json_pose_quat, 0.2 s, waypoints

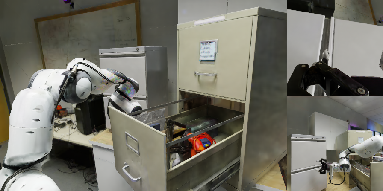R 722 263 375, 52 85 10, -17 -1 98, 80. Camera -176 -545 642, 81 53 -24, 53 -84 -5
{"arm": {"position": [0.722, 0.263, 0.375], "rotation": [0.253, 0.136, 0.657, 0.697], "gripper": 0.080}}

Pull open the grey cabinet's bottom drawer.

{"arm": {"position": [0.748, 0.280, 0.365], "rotation": [0.285, 0.151, 0.643, 0.694]}}
